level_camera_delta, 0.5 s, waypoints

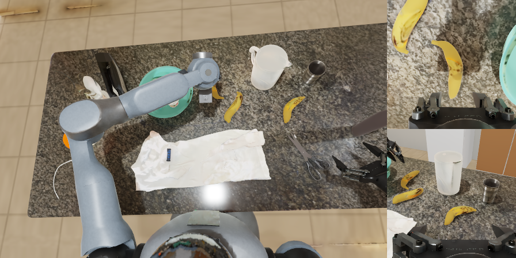R 410 778 143, -31 57 76, 92 -1 38, 103. L -18 891 477, 5 90 44, -100 4 2, 52. Camera 1020, -9 96 27, 100 10 0

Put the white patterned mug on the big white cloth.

L356479464460457499501
